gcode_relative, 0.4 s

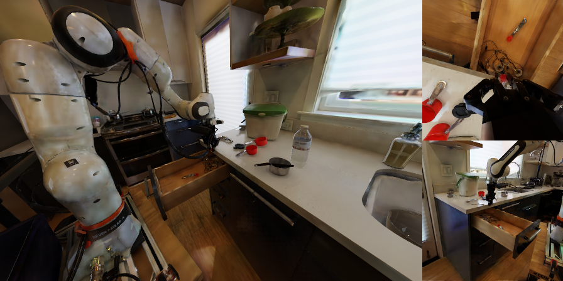R 549 9 11, -1 -1 -100, -3 100 -1, 31. Camera 73 -478 380, 64 65 -41, 68 -73 -9

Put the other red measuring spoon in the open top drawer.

G91 G1 X0.4 Y0.2 Z0.0 A0.0 B0.0 C0.0 S31.3
